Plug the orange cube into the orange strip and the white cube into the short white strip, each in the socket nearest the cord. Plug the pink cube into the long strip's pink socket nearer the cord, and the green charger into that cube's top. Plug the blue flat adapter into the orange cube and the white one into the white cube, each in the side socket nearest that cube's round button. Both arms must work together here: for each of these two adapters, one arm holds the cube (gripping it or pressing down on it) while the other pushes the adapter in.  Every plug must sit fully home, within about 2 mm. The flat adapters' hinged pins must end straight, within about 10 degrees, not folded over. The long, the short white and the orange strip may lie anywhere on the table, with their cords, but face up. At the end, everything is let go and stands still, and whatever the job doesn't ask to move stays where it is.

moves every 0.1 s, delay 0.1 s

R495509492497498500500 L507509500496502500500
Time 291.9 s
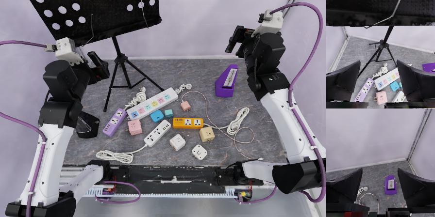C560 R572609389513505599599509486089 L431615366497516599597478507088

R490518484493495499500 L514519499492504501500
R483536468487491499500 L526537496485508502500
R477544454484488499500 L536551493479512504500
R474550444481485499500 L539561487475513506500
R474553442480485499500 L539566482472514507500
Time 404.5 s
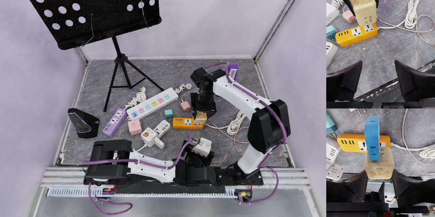C560 R539687343497600503600503501057 L533691310536537585592502460079

L502501499
L501501498
L500501498
hold
hold
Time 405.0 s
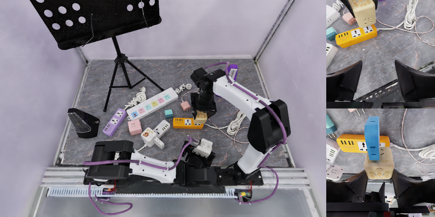C560 R539687343498600503600502501057 L534691310537535586591503460079

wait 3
R498505497497499499490
R497510495496499498490
R497512495495499498490
R497514494494498498490
R498513496495499498490
R498511496495499498490
R498509497496499499490
R497508497496499499490
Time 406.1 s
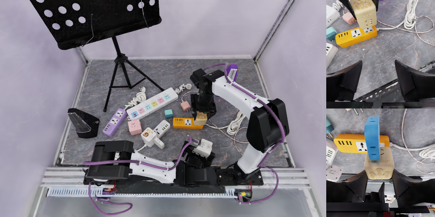C560 R539688343499600501600501501057 L534691310537536586591503459079

R497508497497499499490
R497508497497499499490
R498507497497499499490
R498504498
R499502499
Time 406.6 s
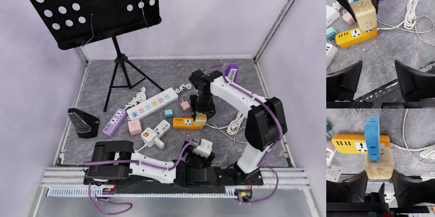C560 R539690342500600499600500502057 L534691310537536586591503459079

hold
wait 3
R500502500499500499490
R500505500
R500505500
R500506500498500499490
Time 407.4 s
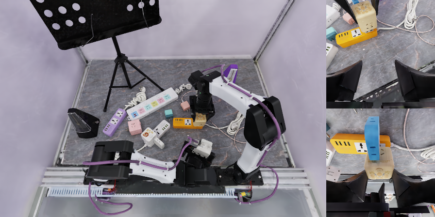C560 R539691342501600497600500502057 L534691310537536586591504459079

R501508500497500498490
R501507499497500498490
R501505500
hold
hold
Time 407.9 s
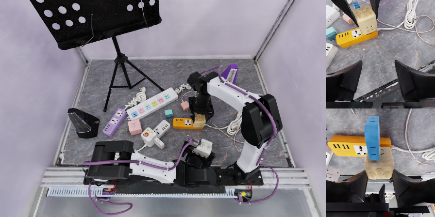C560 R538694342501600495600499502057 L534691310537536586591504459079

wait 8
R500501498503504500490
R499503497506507500490
R501511494504507499490
R503514492502505498490
R504515492500503497490
R504515493499502497490
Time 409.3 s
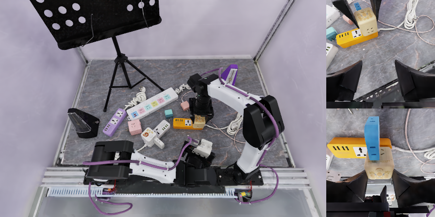C560 R538695341502600497600498498057 L534691310537536586591504459079

R505517491497502497490
R506518489496502496490
R506518490496502496490
R507520488495502496490
R508523487494501495490
R509525485493501494490
R509525485493501494490
R509525485493501495490
R509525486493501495490
R509525486493501495490
R509525485493501495490
R509525485493501494490
R509525485493501494490
R509525486493501495490
R509525486493501495490
R509525486493501495490
R509525486493501495490
R504512494498501498490 L494494510500500505487
